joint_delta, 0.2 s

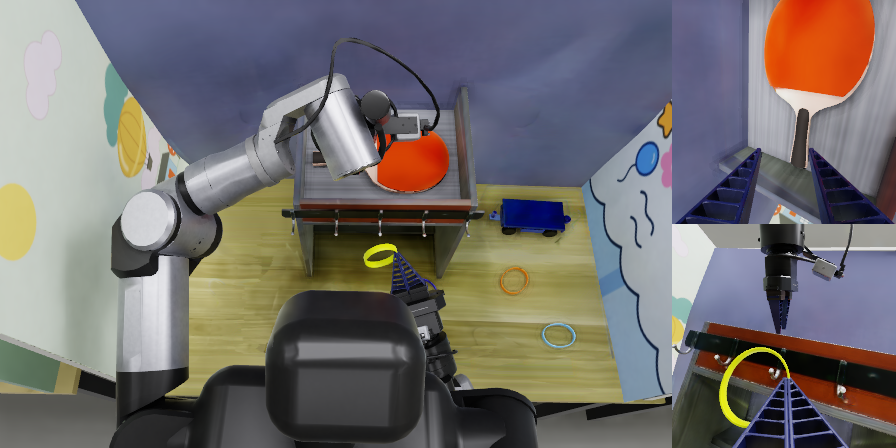R joints 25 -19 25 -117 -2 -42 -105, 321 -115 341, 77 33 55, 23 -94 25, 2. L joints -112 32 -55 -73 73 95 109, 500 -37 441, 48 -14 -87, -88 -9 -47, 46. Camera -24 -26 1255, 41 2 -91, 2 -100 -2

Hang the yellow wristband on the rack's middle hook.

R452511488528494516507498 L500500500500500500500501
